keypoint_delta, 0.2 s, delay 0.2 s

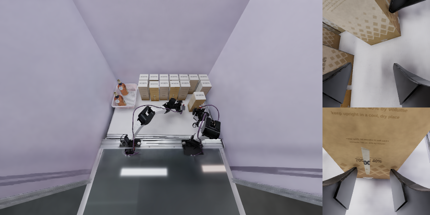R 404 879 516, -2 23 97, 100 -3 3, 59. L 249 864 551, 94 28 19, 0 55 -84, 75. Camera 956, 1 85 53, 100 -1 0

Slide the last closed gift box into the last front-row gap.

R497518545500471508509475504 L496492498500499491502493498
